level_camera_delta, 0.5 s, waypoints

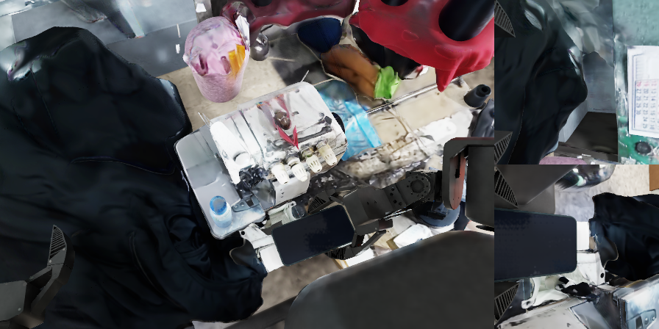R 142 692 120, -61 77 -20, -32 -1 95, 79. L -329 511 101, -14 26 96, 99 3 14, 94. Camera 698, 0 93 36, 100 0 0

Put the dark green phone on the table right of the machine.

R633398594500511500459
